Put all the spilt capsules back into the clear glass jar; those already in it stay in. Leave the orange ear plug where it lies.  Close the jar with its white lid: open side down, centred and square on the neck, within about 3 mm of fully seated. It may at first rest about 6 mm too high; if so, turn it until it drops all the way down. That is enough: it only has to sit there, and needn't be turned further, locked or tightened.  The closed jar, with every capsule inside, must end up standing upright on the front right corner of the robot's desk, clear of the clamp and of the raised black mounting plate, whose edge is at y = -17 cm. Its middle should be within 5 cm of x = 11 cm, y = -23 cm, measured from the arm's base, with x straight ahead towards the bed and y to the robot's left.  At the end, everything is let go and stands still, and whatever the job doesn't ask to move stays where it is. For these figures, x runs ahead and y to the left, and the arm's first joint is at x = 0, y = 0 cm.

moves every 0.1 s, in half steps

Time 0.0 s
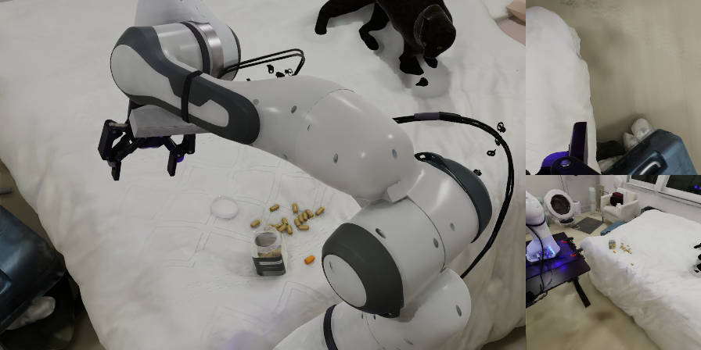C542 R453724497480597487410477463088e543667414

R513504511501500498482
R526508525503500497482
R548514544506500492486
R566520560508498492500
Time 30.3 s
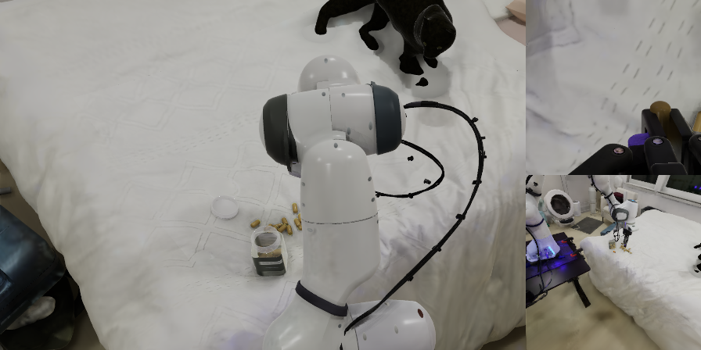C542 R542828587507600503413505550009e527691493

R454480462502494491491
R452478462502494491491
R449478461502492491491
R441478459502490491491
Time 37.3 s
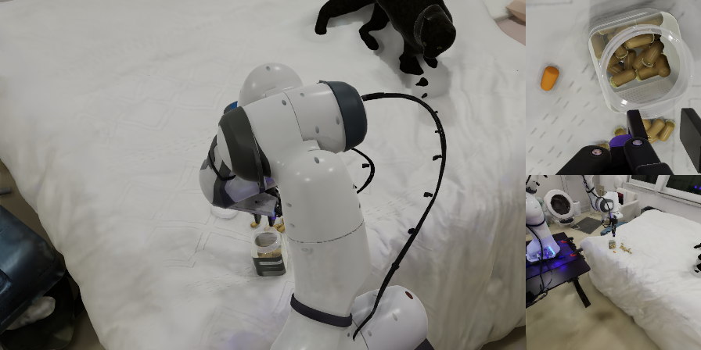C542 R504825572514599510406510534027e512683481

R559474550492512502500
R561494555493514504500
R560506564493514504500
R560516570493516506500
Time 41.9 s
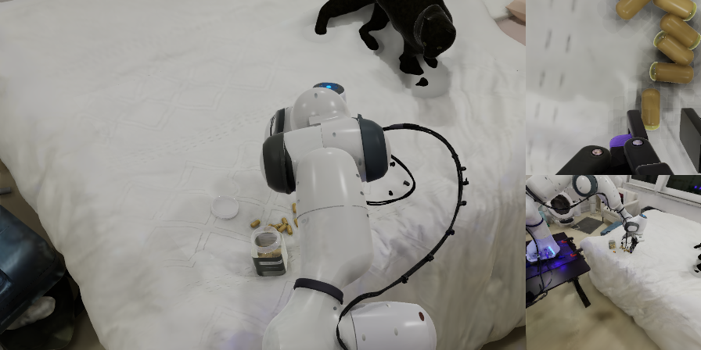C542 R538852611500600498430501571027e528724512

R500514498
R500506500
hold
hold
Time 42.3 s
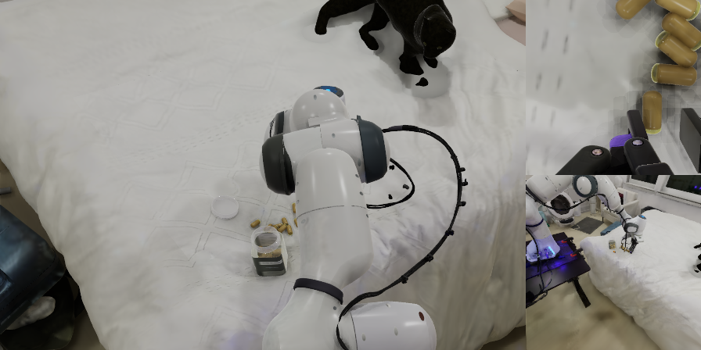C542 R538854612501600499430501571027e528725512

hold
R497498497
R497496497
R497502497
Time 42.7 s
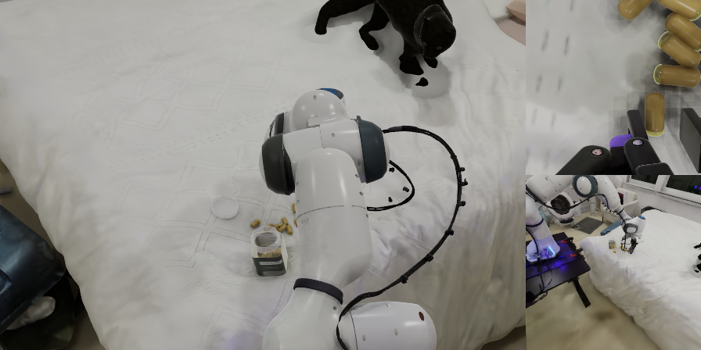C542 R538854611501600500430500571027e527725512

R497508495
R498512492
R497516495
R497516495
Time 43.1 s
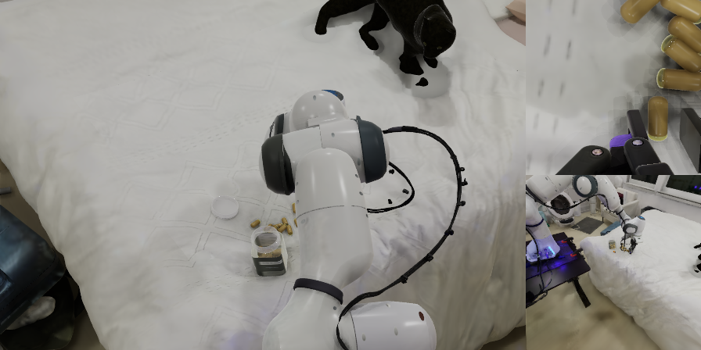C542 R538855611501600500430500571027e527725512

R497518495
R497518495499500502473
R497518495499500502473
R497518497499500502477
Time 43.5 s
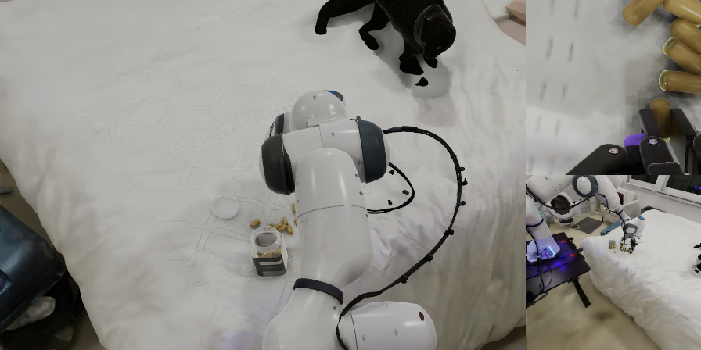C542 R538855610501600500430500572011e527724512

R498518499500500502487
R498516500500500502491
R498516500500500502491
R497500503500500502491
R498484507
R493448506500494500491
R490414502501490498491
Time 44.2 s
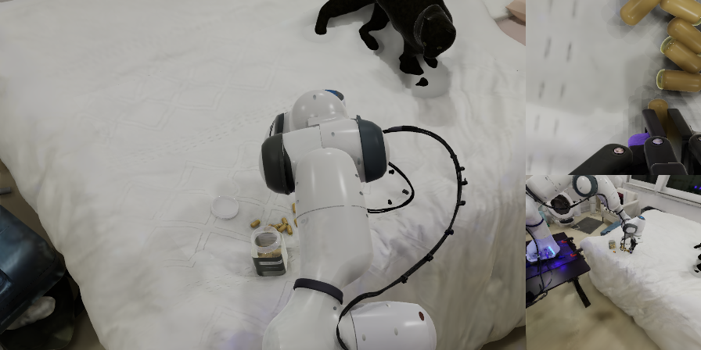C542 R537853611500600501430500572009e527723511

R485378487501482496491
R483356465498474492491
R474356434497468488491
R464364412495464487491
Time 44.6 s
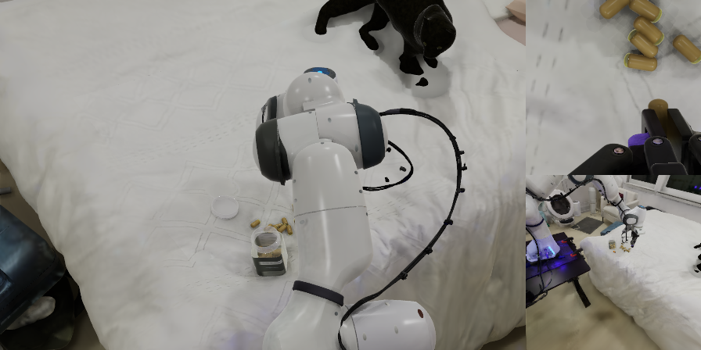C542 R533836611503600504424499565009e524711506

R456402395495466487491
R453434390495470487491
R456460395497472488491
R458478401499474488491
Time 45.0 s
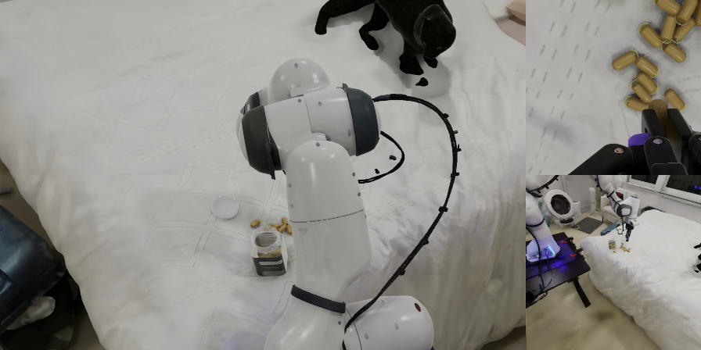C542 R523827598507600503416504554009e519697497

R459484407502474489491
R461486413502476489491
R457484416502478489491
R455482416502480489491
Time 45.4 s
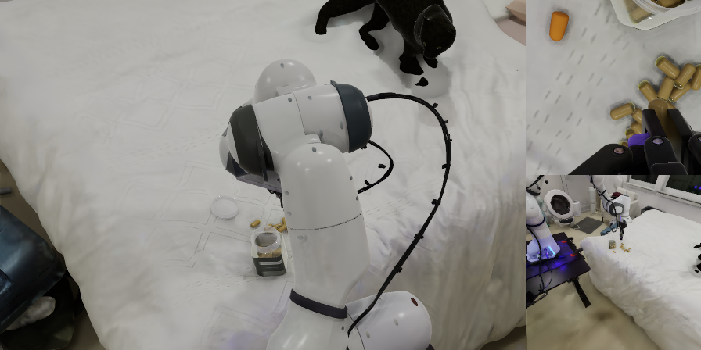C542 R515828585511599505410508544009e515691490

R457480422502480491491
R474480444502486493491
R481478453502488493491
R489480462502490493491
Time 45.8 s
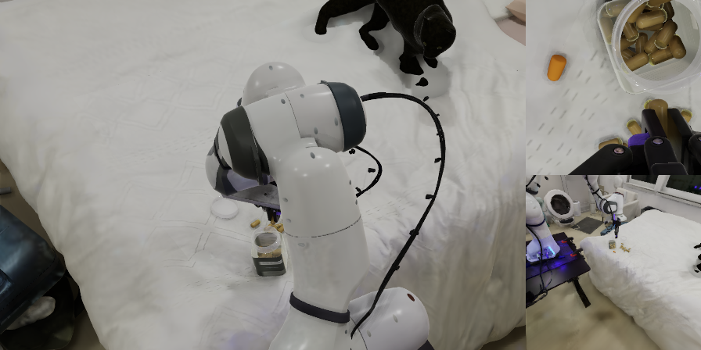C542 R508828576513599506408510537009e512687485

R488480466502490493491
R487482470502490493491
R488482476503492495491
R494482485503494495491
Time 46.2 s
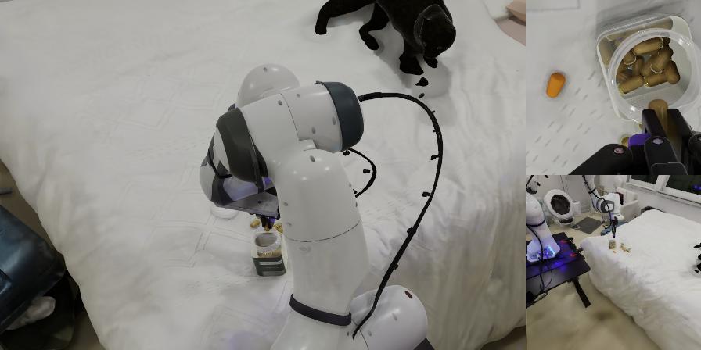C542 R505827571514599506406511534009e511685482

R499482488503494495491
R500482492503494495491
R498482490503494495491
R496484491503494495491
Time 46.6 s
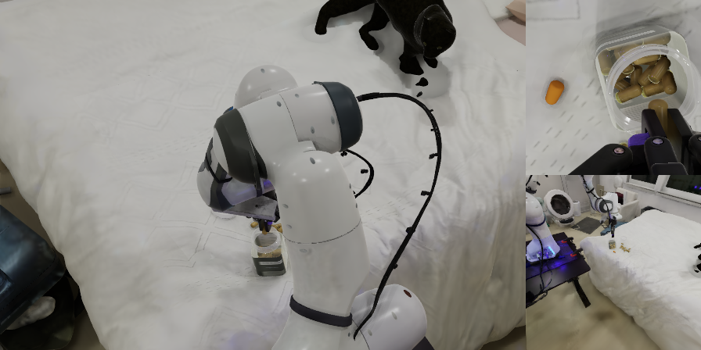C542 R503827569515599507406512532009e511684481

R498484492503496495491
R501482498
R505482503
R508482506
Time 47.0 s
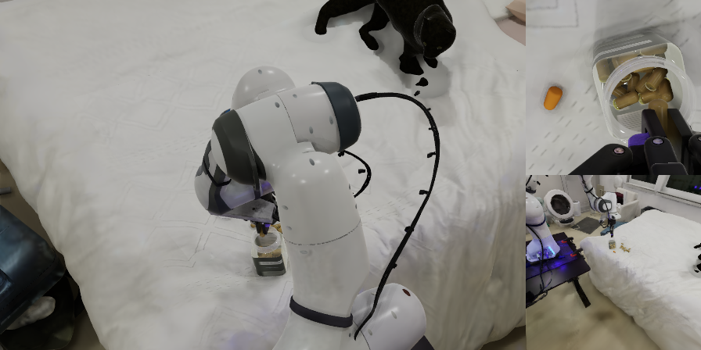C542 R502827567515599507406512531009e510683480

R508482506
R508484506
R505486505
R504490501
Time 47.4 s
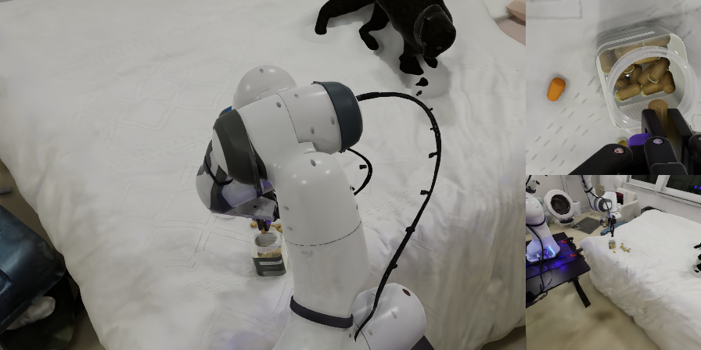C542 R503826568516598509406513531009e510683479

R502494500
hold
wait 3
R501516498
R503530495
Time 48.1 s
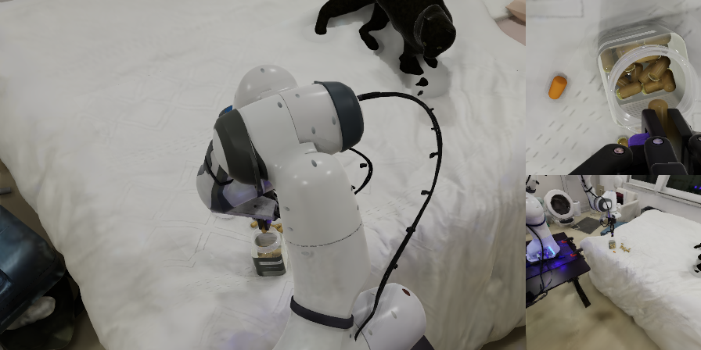C542 R503825568516598509406513530009e511682479

R502548493
R501564494
R498568499
R495566503
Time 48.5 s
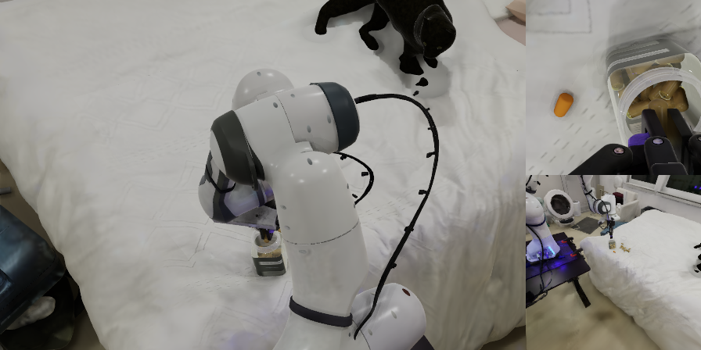C542 R505831565518598507406515530009e509684481

R493550506502500501514
R492534510502500501507
R491522513502500501507
R489516515
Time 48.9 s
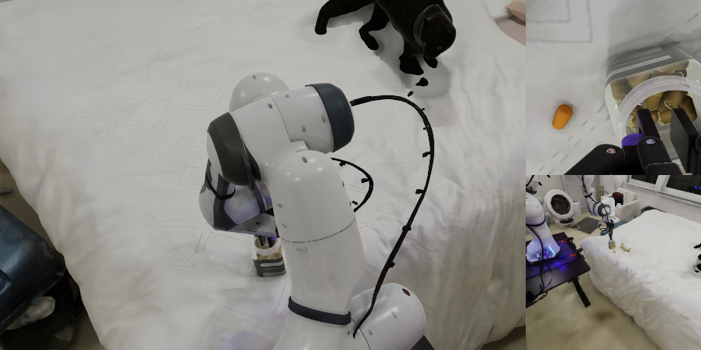C542 R505835564518598507406515530015e508686483

R489514515
R491514514
R493514514
R495512512
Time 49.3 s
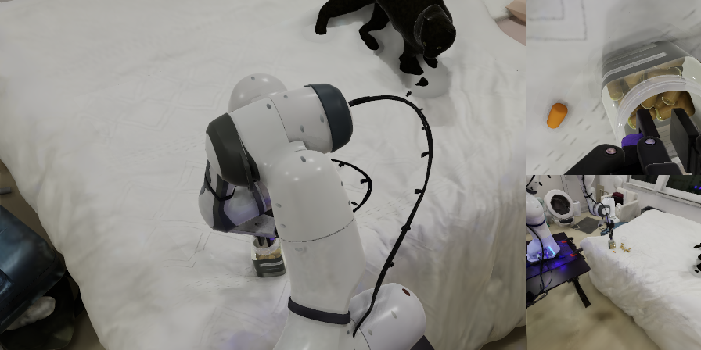C542 R504836565518598508406515530015e507687483

R496508509
R497504505
hold
R499478502
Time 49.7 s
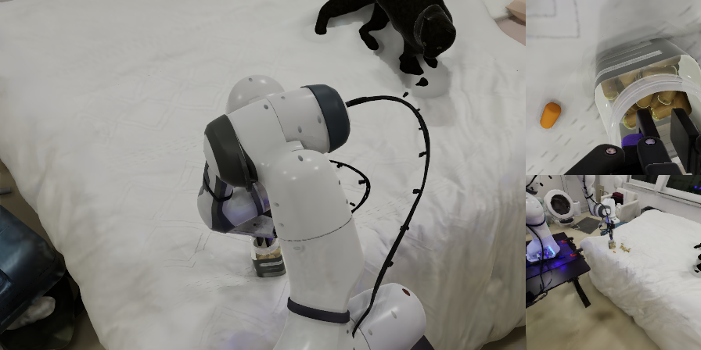C542 R504837567518598509406514530015e507688484

R501458504
R500422508
R502388508
R515400527494492501511
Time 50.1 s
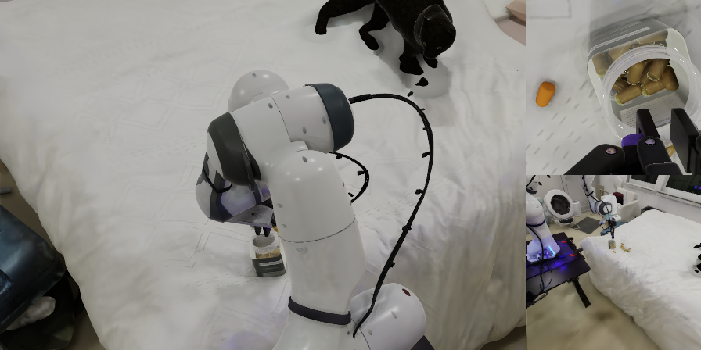C542 R502829570517598510406513531017e509686483

R528422547493486504511
R537456559491480504508
R541486566489478505500
R538504573489476505500
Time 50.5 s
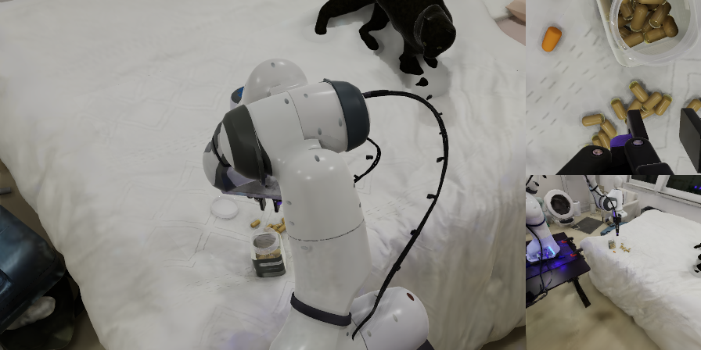C542 R507821580513599510404510524027e514685483

R534518580489474505500
R521520563488480503500
R520528565488480503500
R519532570489478505500
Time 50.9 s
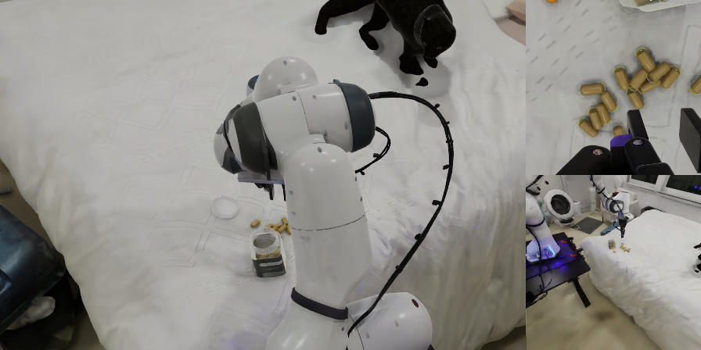C542 R512824591509599508402508516027e517691491

R523536577489474505500
R519530563491478504500
R521540563491478504500
R517548562489478505500
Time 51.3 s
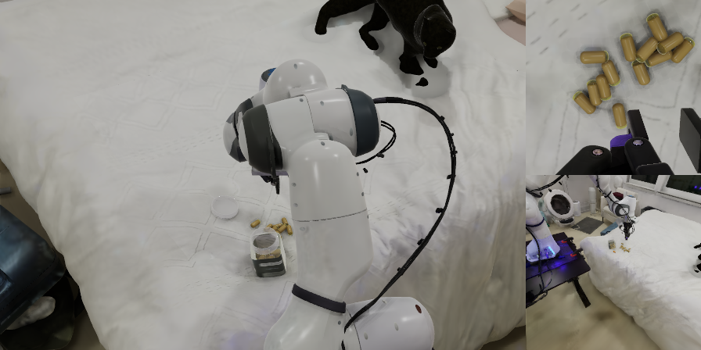C542 R516829601506600507400506506027e520699499

R518556568489476505500
R514548556491480504500
R513548553491480504500
R509544547491480504500
